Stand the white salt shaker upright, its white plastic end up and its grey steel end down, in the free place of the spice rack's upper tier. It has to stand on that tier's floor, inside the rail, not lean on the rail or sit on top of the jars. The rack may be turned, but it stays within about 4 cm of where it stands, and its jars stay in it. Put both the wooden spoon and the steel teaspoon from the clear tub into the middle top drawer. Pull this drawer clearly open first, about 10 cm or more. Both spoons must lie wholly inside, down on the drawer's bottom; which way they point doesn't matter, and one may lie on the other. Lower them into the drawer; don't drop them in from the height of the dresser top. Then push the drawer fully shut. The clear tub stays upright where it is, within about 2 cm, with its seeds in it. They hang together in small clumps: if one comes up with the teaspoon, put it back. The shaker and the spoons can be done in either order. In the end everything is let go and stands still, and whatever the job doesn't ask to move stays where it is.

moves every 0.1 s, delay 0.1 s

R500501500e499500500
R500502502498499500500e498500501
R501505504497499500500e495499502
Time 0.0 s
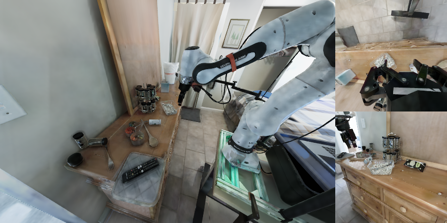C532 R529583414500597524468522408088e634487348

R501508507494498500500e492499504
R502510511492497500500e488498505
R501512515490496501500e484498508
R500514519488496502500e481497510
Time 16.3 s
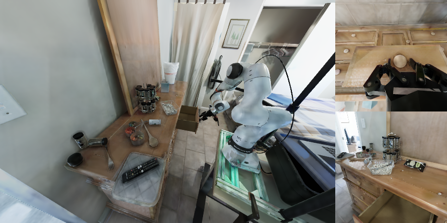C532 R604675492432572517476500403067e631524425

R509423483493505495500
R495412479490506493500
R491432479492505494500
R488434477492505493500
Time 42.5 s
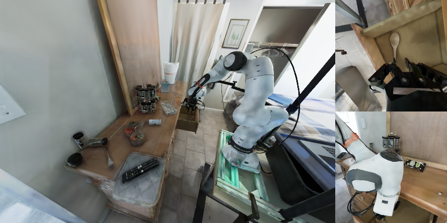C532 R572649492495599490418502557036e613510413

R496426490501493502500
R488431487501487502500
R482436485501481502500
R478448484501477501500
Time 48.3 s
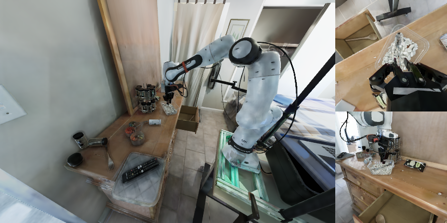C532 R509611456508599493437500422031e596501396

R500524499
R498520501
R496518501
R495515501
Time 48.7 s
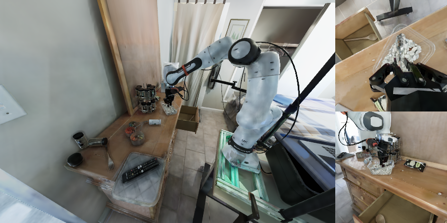C532 R510616456509599494438500422031e596502397

R495512500
R495510500
R495508500
R495507500501502502470
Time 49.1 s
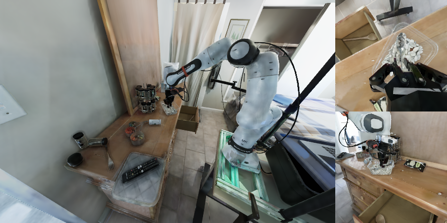C532 R510617455509599494438500422031e595502397

R495507500501502502470
R495507500501502502472
R496506500501502501481
R498504500501501501490
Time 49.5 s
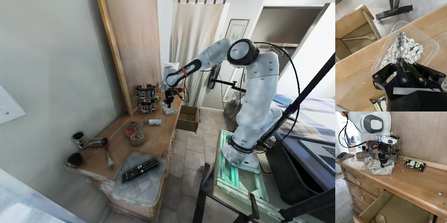C532 R509618456507600494437500422007e595502398

R499503500500500501494
R499502500500500501494
R499502500500500501494
hold
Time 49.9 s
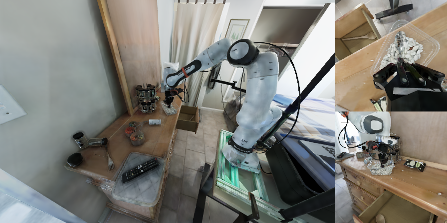C532 R509619456507600495437500423006e595502398

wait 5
R500493500
R500484499
R500470499
R501456499
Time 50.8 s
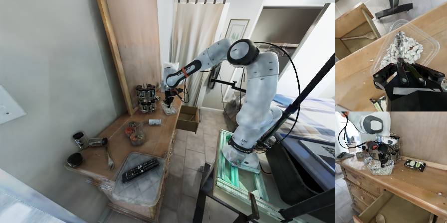C532 R509618456506600495437500423006e595502397

R501444498
R503436496
R505448495498499498494
R505463493497498498494
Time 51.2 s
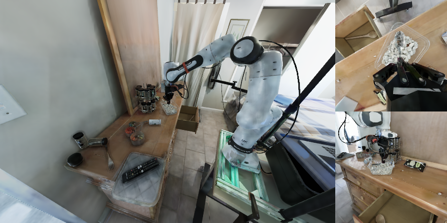C532 R508606457505600498435501424006e597500394

R505478493497498498494
R504487493496498499494
R504489493496498499494
R504489493496498499494
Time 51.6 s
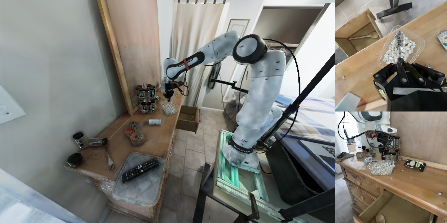C532 R508603457506600497435501424006e598498392

R504489495497498499494
R503490497
R502493498
R501497499
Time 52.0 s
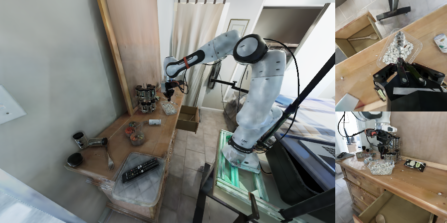C532 R509601456506600495436500423006e598498392

hold
hold
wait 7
R513501508500507500494
R525501516499515500494
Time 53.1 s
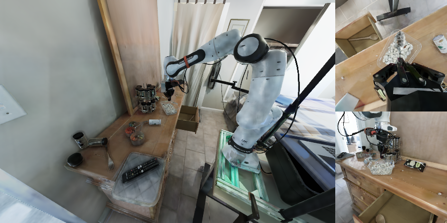C532 R509600456507600494436500423006e599498392

R525500516499515500494
R532499519500518500494
R535497519500521499494
R529496514501518499494
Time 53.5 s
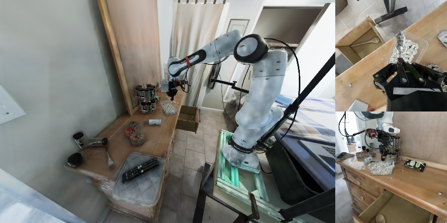C532 R518601462505599491425498434006e601498393

R532495515501519499494
R535495516501521499494
R529495512501518499494
R532496515500520500494
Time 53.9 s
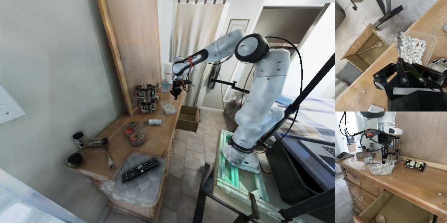C532 R527601468504599489414498449006e603497392

R534497517500522500494
R528498514501518500494
R531499517501519499494
R532501519501521499494
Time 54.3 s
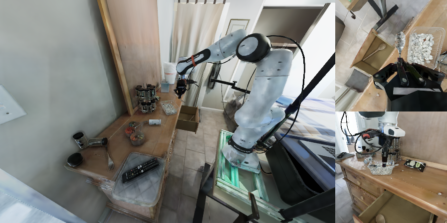C532 R536601473502599487407498465006e606496393

R525500515501518499494
R528503518501520500494
R530505521500522500494
R524505518501518500494
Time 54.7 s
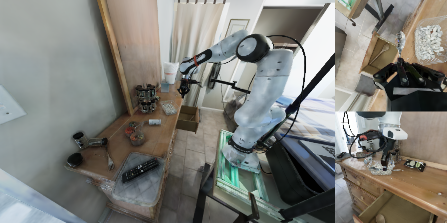C532 R545603479501599485402498483006e608496394

R525508522501519500494
R525512525501521500494
R519512522501518500494
R520516526500519500494
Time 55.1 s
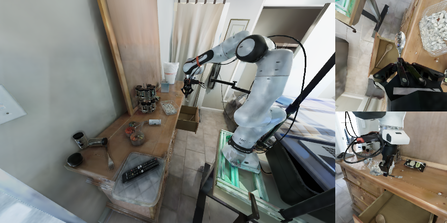C532 R554605484499599485400499500006e610497395

R521518529500521500494
R517516528501518500494
R518518532501519500494
R518521535500520500494
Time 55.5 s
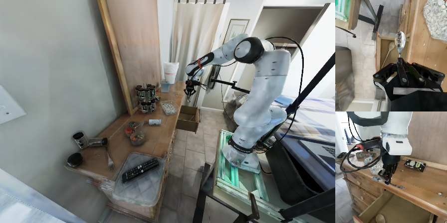C532 R562609490497599484402499517006e611499399

R515519532500519500494
R516523534500519500494
R517527535500520500494
R516527534501519500494
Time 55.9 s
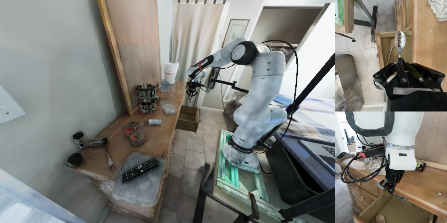C532 R569615498494598484406500535006e612502404

R515533532501517500494
R513538530501516500494
R512542529500515500494
R506531523500511499494
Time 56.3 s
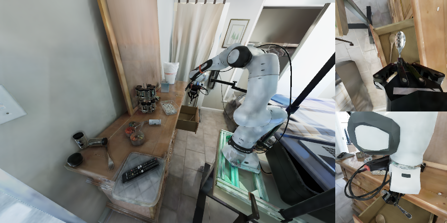C532 R574625504491598484413500549006e612507410

R503534519501509499494
R500537517501507499494
R500544515502506499494
R500535513502505499494
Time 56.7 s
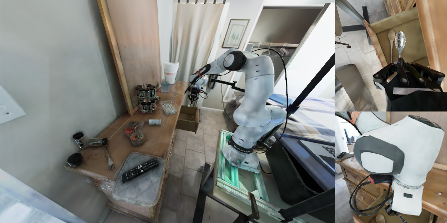C532 R576634507490598484415500553006e612512415

R499538512502504499494
R497540510501503499494
R497545510501502499494
R497536509
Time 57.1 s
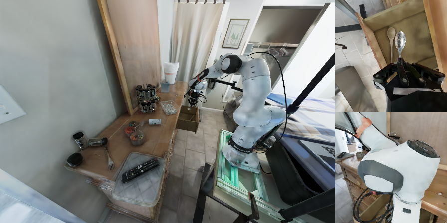C532 R577647507489598484417500556006e611518420

R497539510502501498494
R497541510502501498494
R497546510503501498494
R497536509
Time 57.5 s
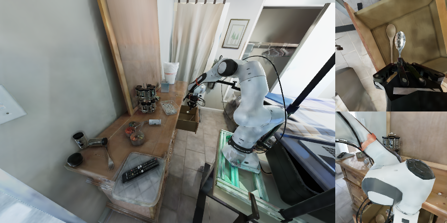C532 R577658508489598484418500557006e610524424

R497539509
R497541509
R498545509
R498537509
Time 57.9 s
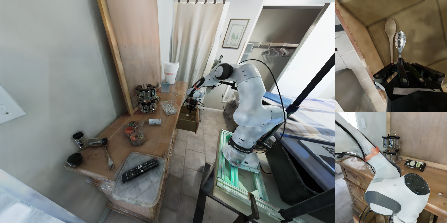C532 R576669507489598484418500558006e608530428

R498536509
R498531510
R498528510
R498524510
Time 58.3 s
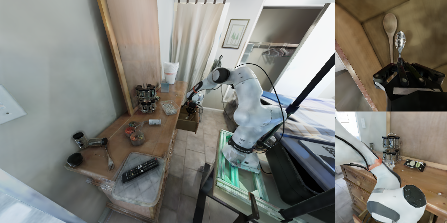C532 R576678507489598484418500558006e607536430

R499522509
R499519508
R499517508
R499515508
